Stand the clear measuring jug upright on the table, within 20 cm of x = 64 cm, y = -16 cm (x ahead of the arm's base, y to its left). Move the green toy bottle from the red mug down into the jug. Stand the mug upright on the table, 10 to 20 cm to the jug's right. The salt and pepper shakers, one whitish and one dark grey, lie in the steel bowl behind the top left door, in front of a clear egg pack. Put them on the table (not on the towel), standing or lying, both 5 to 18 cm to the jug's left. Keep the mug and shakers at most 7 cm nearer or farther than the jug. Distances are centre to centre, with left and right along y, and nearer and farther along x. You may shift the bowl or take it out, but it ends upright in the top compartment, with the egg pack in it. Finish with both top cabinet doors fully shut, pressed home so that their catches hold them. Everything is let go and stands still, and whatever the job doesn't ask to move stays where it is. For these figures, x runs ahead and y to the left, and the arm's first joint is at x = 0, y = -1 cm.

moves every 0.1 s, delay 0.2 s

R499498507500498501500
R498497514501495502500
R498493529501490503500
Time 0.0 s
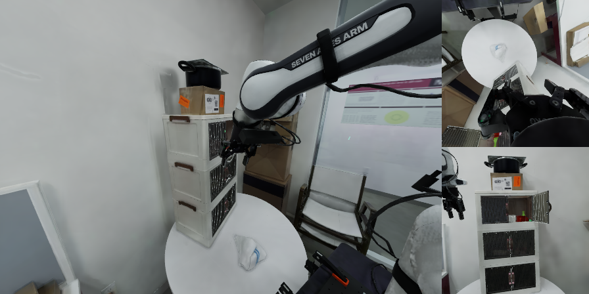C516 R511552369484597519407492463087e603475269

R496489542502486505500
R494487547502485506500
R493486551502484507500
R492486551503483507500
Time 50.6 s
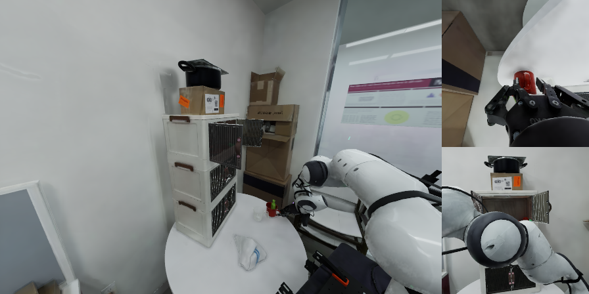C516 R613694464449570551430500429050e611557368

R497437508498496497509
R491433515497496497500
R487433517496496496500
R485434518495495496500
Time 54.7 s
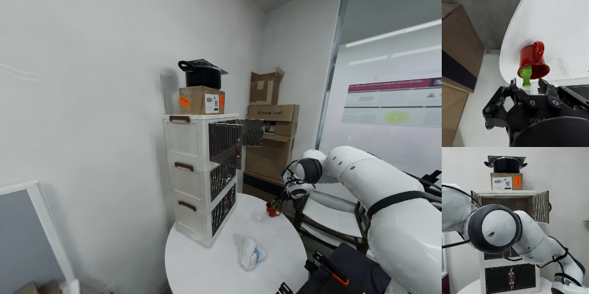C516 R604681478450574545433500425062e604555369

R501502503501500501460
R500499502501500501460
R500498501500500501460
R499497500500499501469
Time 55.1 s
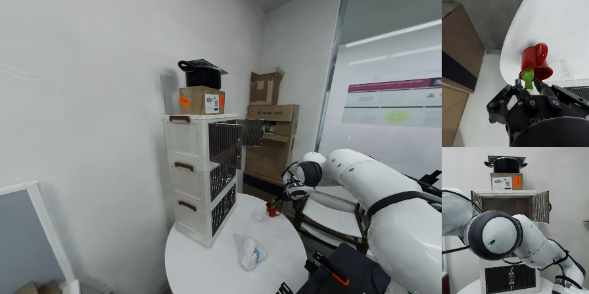C516 R605683479450574545433500425036e605558369

R499498499500499500475
R498499498500499500475
R498499498500500500475
R499499498
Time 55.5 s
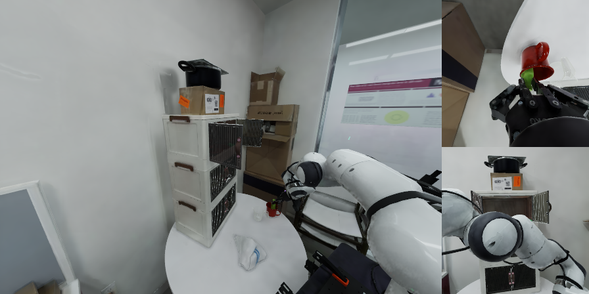C516 R605682480450574546433501425025e605558369

R499499498
R499499498
R499499498
R499496497
R498493497
R497483495
R495473493
R495455493
R496440493
R497429492
R497424489
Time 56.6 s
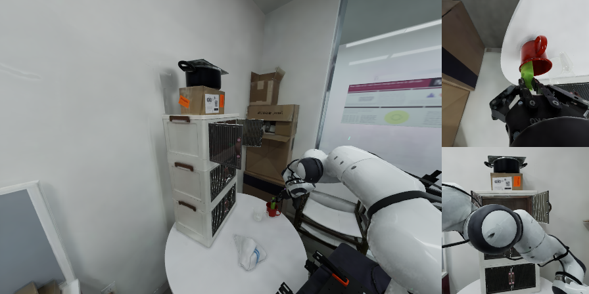C516 R604676481449573546433500426025e605552369

R497444486
R497466484497499500490
R498486483496499500490
R498499484496500500490
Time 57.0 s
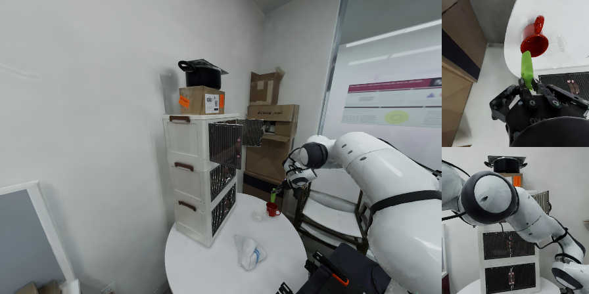C516 R604657482450572548433503426025e604538367

R499502487496500500490
R499500490
R500497494
R500495497
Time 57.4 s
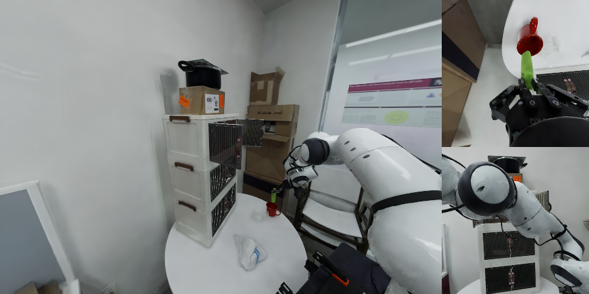C516 R603656479449573546434501425025e604534366

R501495499
R501497500
hold
R500502500
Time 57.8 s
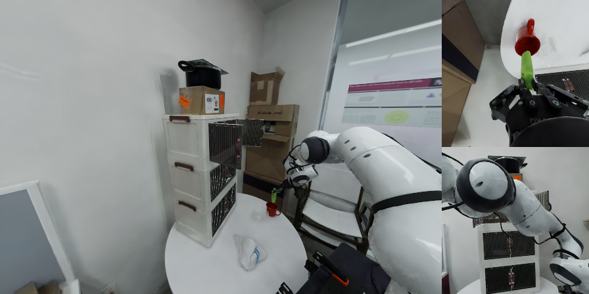C516 R603655478449574545434500425025e603532366

R500503500
R500502501
R500502502
R500501502
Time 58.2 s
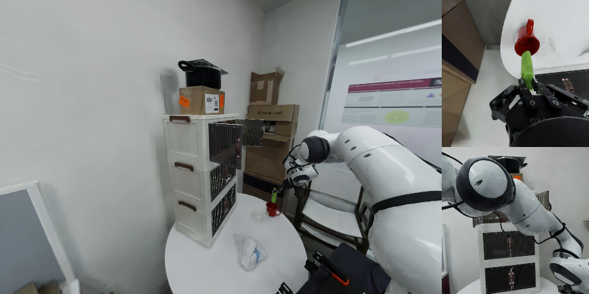C516 R603655478449574545434500425025e603532366

R500501502
R500501502
R500501502
R493501499
R486501495501499500490
R473500489501497500490
R462499483501497500490
R458497480502496500490
R456494478502497499490
